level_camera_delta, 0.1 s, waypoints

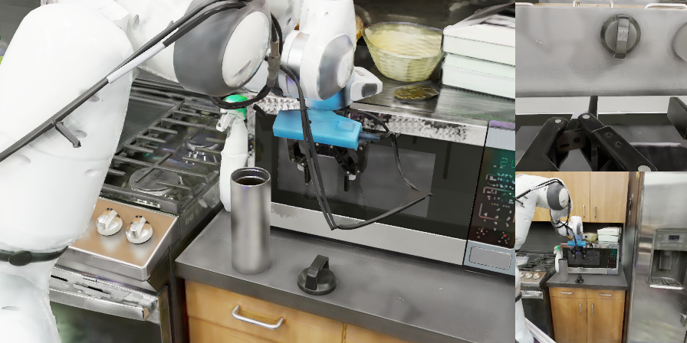R 124 574 1023, 6 99 11, -92 1 39, 70. Camera 780, 0 47 88, 100 0 0

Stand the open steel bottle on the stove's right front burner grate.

R474454489498498502519
